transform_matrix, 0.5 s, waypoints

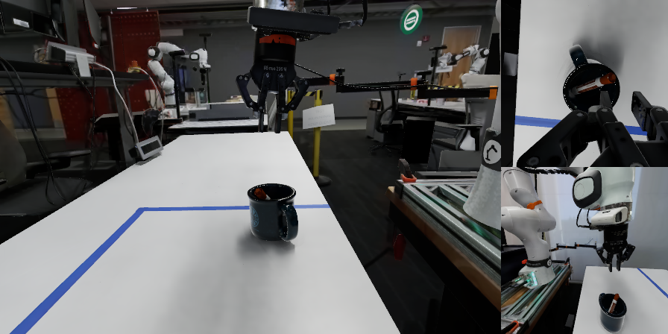R 396 -76 238, 9 11 -99, 97 21 11, 29. Camera 374 436 310, 11 -95 -28, -99 -11 -4
matrix: -0.216 0.972 0.088 0.396 0.973 0.207 0.107 -0.076 0.085 0.109 -0.990 0.238; gripper: 0.029

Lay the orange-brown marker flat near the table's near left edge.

matrix: 0.412 0.895 0.173 0.386 0.863 -0.443 0.240 -0.108 0.292 0.050 -0.955 0.165; gripper: 0.028
